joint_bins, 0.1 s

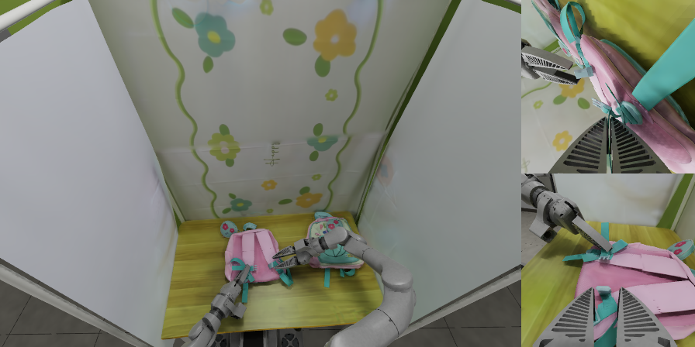R joints 20 -62 -127 -82 56 27 57, 457 -116 92, -8 82 -57, 99 14 7, 38. L joints 109 30 17 -133 111 -2 -11, 435 26 86, 85 -46 -24, 8 57 -82, 3. Camera -46 -18 1259, 68 -2 -73, -2 -100 1

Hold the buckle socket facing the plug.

126 128 128 127 127 130 125 83 128 128 128 128 128 128 128 0
